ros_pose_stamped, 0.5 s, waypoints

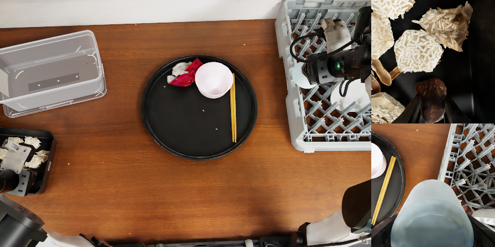R 418 -298 240, 47 10 -88, 19 -98 -1, 64. L 223 480 22, 26 -9 -96, -26 -97 2, 23. Camera 28 47 893, 37 -2 -93, -5 -100 0
right_pose: {position: {x: 0.4183, y: -0.2978, z: 0.2401}, orientation: {x: -0.964, y: -0.091, z: -0.248, w: 0.028}}
right_gripper: {position: 0.0642}
left_pose: {position: {x: 0.2232, y: 0.4804, z: 0.0220}, orientation: {x: 0.982, y: -0.127, z: 0.138, w: 0.028}}
left_gripper: {position: 0.0235}

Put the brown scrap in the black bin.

right_pose: {position: {x: 0.4184, y: -0.2978, z: 0.2400}, orientation: {x: -0.964, y: -0.091, z: -0.248, w: 0.028}}
right_gripper: {position: 0.0589}
left_pose: {position: {x: 0.2236, y: 0.4802, z: 0.0252}, orientation: {x: 0.981, y: -0.128, z: 0.140, w: 0.027}}
left_gripper: {position: 0.0442}
